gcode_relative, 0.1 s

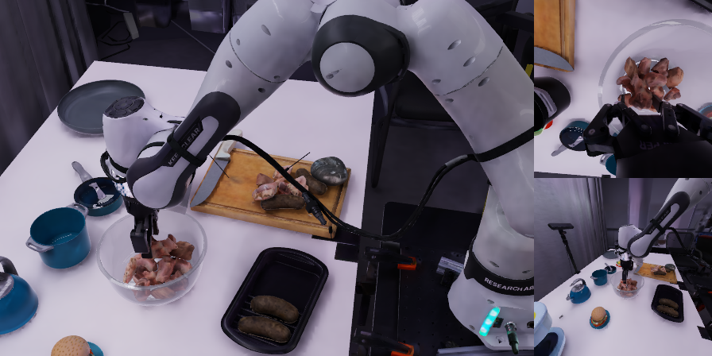R 663 -48 67, 0 0 -100, -15 99 0, 63. Camera 260 712 970, 15 -74 -66, -98 -20 0

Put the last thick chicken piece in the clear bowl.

G91 G1 X-0.4 Y-2.0 Z15.1 A0.0 B0.0 C-0.4 S61.3
